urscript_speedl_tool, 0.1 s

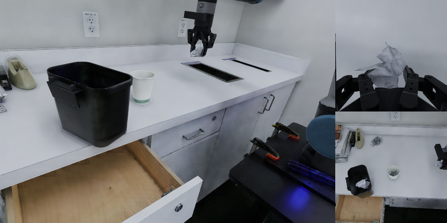R 155 171 872, 0 100 -1, -72 1 69, 47. Camera 329, 5 49 87, 99 -11 0

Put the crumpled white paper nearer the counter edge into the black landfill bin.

speedl(in_tool([0.161, -0.013, -0.099, 0.00, -0.04, -0.22]), a=5)
rq_move(236)
